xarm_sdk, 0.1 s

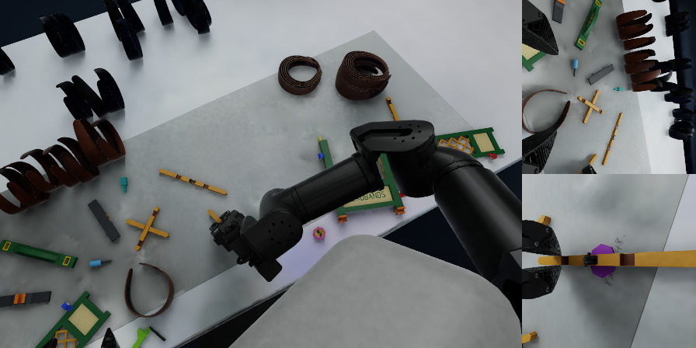R 400 32 25, 48 13 -87, -34 94 -4, 12. L 267 336 225, 78 -23 -59, -28 -96 0, 92. Camera 165 21 872, 34 -17 -93, -44 -90 0
right.set_servo_cartesian([400.2, 31.5, 25.0, -177.1, 29.4, -158.9])
right.set_gripper_position(109)
left.set_servo_cartesian([266.9, 336.2, 224.5, 179.7, -54.1, -15.8])
left.set_gripper_position(850)

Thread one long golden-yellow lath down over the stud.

right.set_servo_cartesian([399.5, 30.3, 25.7, -177.7, 29.6, -162.7])
right.set_gripper_position(0)
